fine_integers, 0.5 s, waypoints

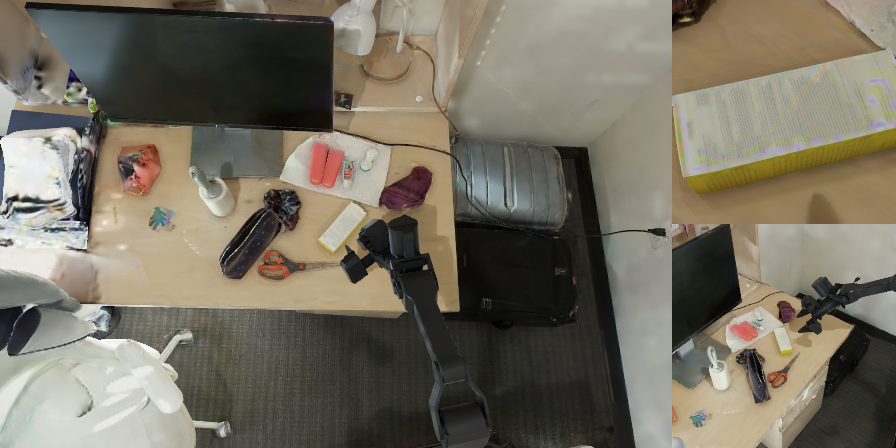R 579 69 120, 65 35 -68, 46 -89 -2, 86. Camera 282 184 1183, 30 -5 -95, -17 -99 0
57878,6871,11967,-26334,-6255,-11430,8600

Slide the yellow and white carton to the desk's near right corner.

59216,7483,8589,-25932,-6911,-11430,8600
